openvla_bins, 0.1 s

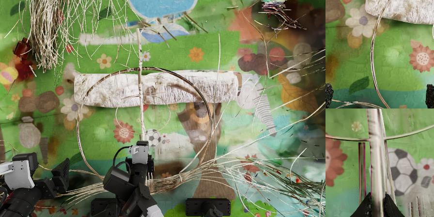R -78 164 649, 5 -51 86, 100 3 -4, 12. L -326 161 461, -4 -46 89, 100 -8 0, 94. Camera 722, 0 1 -100

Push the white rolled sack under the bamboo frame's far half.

128 128 133 128 128 127 0 128 128 127 128 128 128 255
